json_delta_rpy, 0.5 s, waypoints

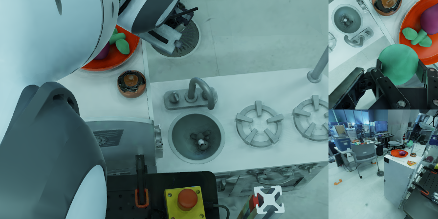R 575 -159 108, 20 11 -97, 45 87 19, 56. Camera 64 -173 822, 42 -1 -91, -2 -100 0

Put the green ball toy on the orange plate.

{"arm": {"position": {"x": 63.5, "y": 118.2, "z": -24.0}, "rotation": {"roll": -4.1, "pitch": -0.6, "yaw": 6.2}, "grip": 0.19}}
